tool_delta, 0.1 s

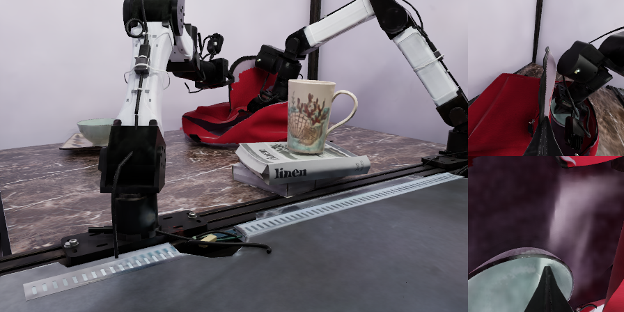R 104 221 1213, -31 94 13, -64 -31 70, 0. L -11 83 1181, 64 23 73, 76 -20 -61, 1. Camera 269, 0 25 97, 100 1 0

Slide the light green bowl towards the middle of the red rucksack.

R496493506502501500500 L502501500500500499499
